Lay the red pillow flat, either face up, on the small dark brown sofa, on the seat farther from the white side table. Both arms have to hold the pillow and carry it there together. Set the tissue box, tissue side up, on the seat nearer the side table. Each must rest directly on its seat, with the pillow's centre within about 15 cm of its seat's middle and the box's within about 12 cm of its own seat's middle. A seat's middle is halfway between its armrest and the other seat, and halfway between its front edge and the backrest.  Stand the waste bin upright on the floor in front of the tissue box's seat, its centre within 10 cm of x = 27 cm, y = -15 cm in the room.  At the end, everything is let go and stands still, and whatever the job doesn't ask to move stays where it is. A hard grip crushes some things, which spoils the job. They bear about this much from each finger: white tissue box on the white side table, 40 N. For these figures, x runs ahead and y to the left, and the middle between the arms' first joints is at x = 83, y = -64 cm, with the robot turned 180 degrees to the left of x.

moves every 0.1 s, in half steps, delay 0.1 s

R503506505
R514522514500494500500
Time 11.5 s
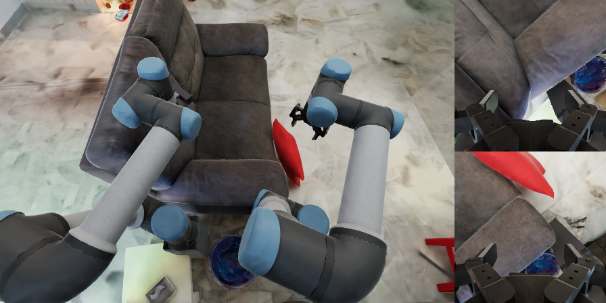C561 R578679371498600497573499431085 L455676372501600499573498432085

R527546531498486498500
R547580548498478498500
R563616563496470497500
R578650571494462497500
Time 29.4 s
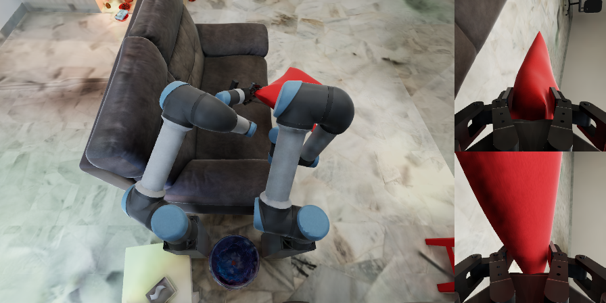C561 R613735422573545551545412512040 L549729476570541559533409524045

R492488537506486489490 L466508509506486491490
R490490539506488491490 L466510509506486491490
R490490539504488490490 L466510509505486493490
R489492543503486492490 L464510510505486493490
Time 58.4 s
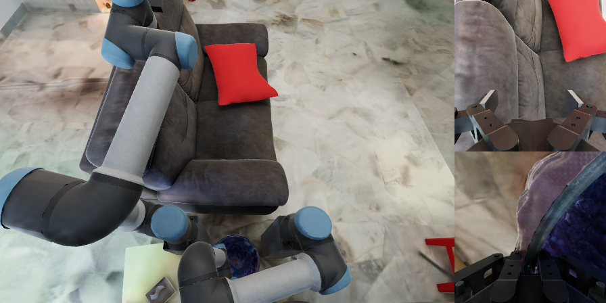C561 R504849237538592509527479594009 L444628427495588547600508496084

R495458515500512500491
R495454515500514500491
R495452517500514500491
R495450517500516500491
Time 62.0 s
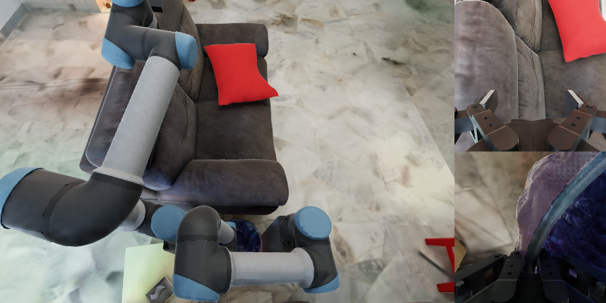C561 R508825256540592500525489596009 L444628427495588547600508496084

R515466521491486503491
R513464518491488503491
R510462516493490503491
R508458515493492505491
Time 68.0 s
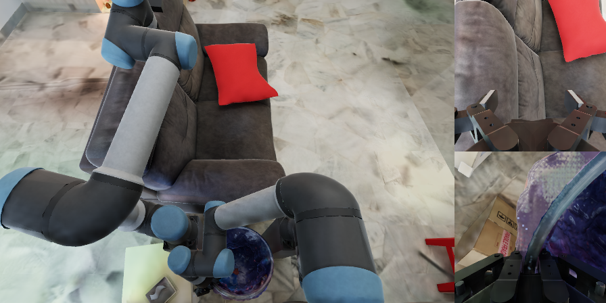C561 R492751241536589472570494571009 L444628427495588547600508496084

R494496501
R494498501
R496498501
hold
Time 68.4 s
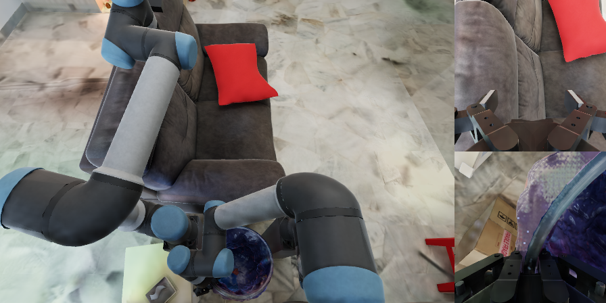C561 R491751241535589472571495571009 L444628427495588547600508496084

hold
R500494502
R495474503500500498491
R493442505503502496491
R490406509505504493491
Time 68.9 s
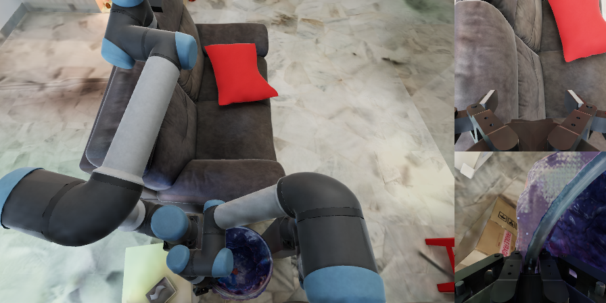C561 R491749241535589472571494570009 L444628427495588547600508496084

R494368513508504491491
R501336516510506489491
R513310518510506489491
R527296519510506489491
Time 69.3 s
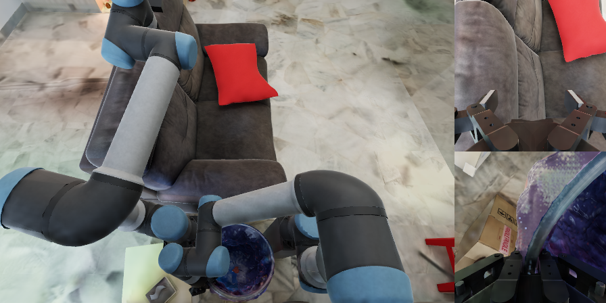C561 R490733243538589473572490569009 L444628427495588547600508496084

R541296519510506489491
R550308516510506489491
R552334515510506491491
R545374509507504493491
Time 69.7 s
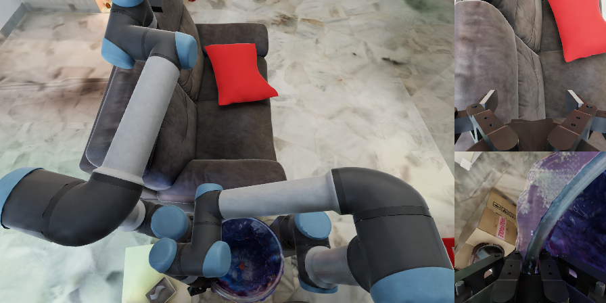C561 R494709245541588476573484566009 L444628427495588547600508496084

R533418507505502495491
R519452505
R512476504
R506490503
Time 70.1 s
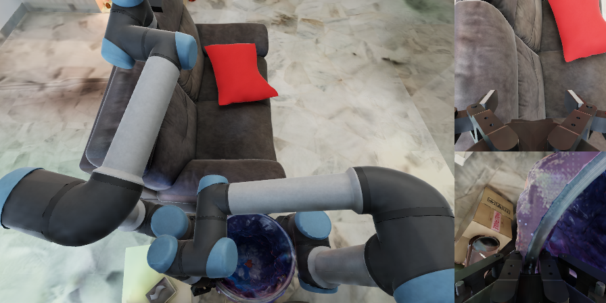C561 R498699245543587477574481565009 L444628427495588547600508496084

R504496501
hold
hold
R497500508
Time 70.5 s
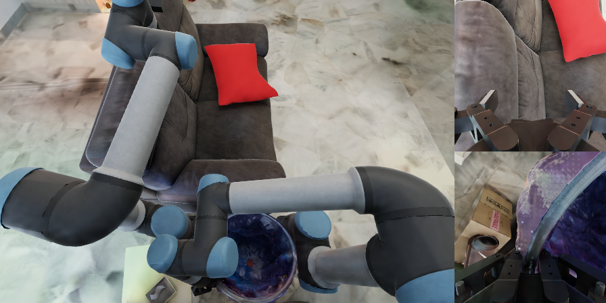C561 R498698246543587477573481565009 L444628427495588547600508496084

R484498524502504500491
R467494553504510501491
R447490591506516501491
R430486632506524499491
R418482677508530499491
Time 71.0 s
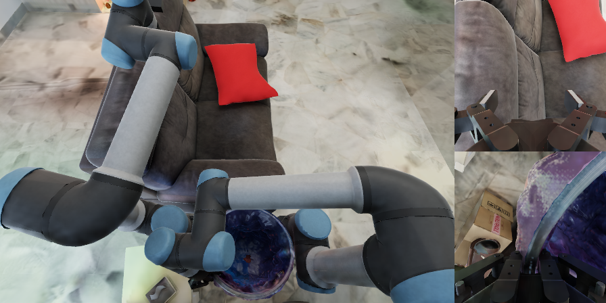C561 R494697253541588477577480561009 L444628427495588547600508496084

R417478722511536498491
R425472763513542496491
R447478714509534495491
R463476741509536495491
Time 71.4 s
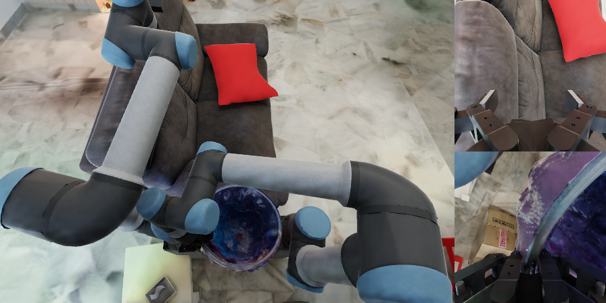C561 R484694279538589475585477548009 L444628427495588547600508496084

R484474769509540493491
R495480718507532495491
R517476754509538493491
R549472782510542491491
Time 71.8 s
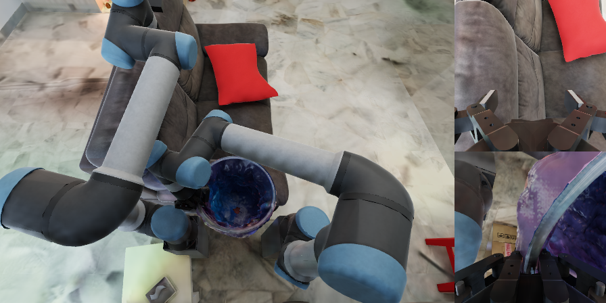C561 R482691308536589473590474534009 L444628427495588547600508496084

R546478728508534491491
R579474758508538489491
R566482689503528492491
R600476719504534490491
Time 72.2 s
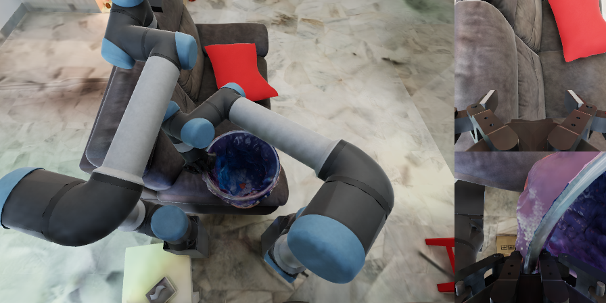C561 R488687338535589470593469518009 L444628427495588547600508496084

R637472741504540488491
R620478698504532490491
R656474712502536488491
R685474710502538488491
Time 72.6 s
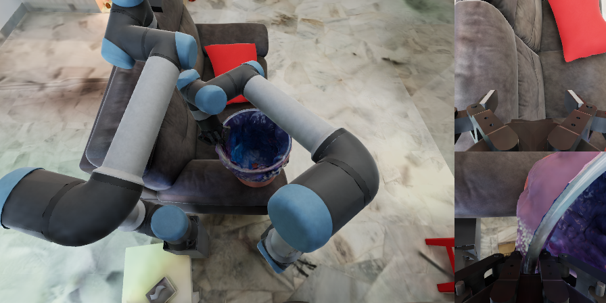C561 R502684363534588467594465504009 L444628427495588547600508496084

R653480665500530490491
R680478665500534490491
R698476654500534490491
R717476649498536489491
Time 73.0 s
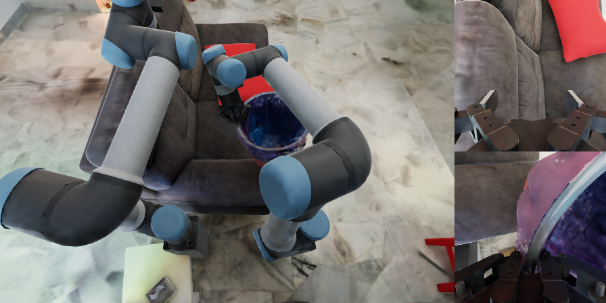C561 R523680385533587463592461490009 L444628427495588547600508496084

R674482612497528491491
R671484595497526491491
R656486576497522491491
R640488563497520493491
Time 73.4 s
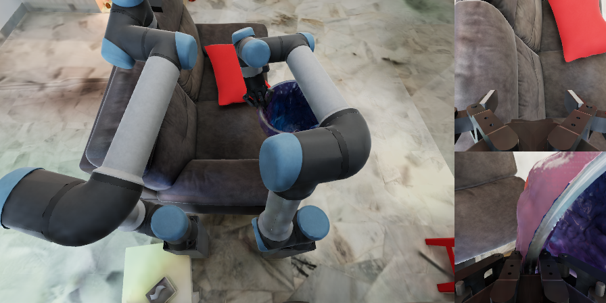C561 R545677399531586458588458479009 L444628427495588547600508496084

R612492547497516495491
R576496531498510498491
R546500518498506498491
R525502510
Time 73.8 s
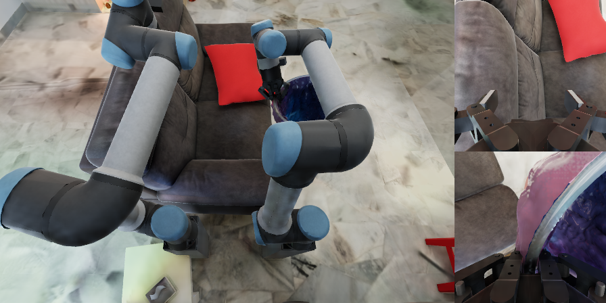C561 R558676404530585456586456474009 L444628427495588547600508496084

R511504506
R505506505
R502506502
R502506502
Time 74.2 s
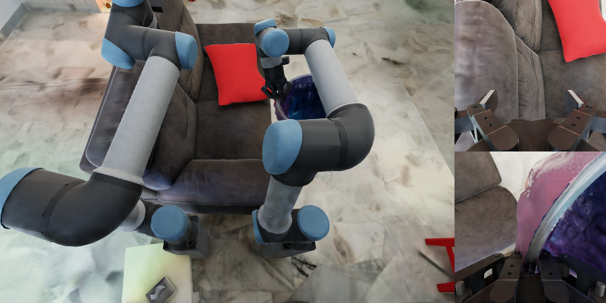C561 R559676404530584456586455473009 L444628427495588547600508496084

R500504502
hold
hold
R502508511
